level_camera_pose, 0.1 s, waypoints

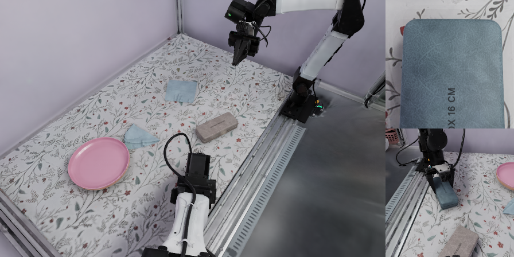R 139 455 633, -41 33 -85, -90 1 44, 3. L 16 689 303, 6 87 49, 99 0 -12, 66. Camera 714, 0 79 62, 100 0 0
R535614408459533415410501544003 L504672326506587549599500488066

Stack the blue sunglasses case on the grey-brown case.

R535614408458533415410501544003 L505663330506587548599500488050
